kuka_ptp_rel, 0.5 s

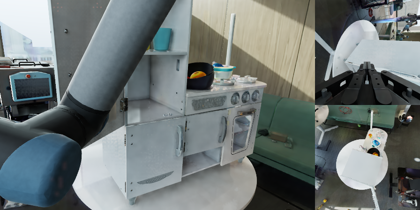R joints -150 -31 90 -161 -149 -13, 635 274 402, 51 -70 -50, 30 -40 87, 1. Camera 175 471 638, 59 -76 -28, -78 -62 3

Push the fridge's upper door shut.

PTP_REL {A1 -2.08, A2 0.24, A3 0.36, A4 -3.18, A5 0.43, A6 -2.91}
GRIP(0.0)
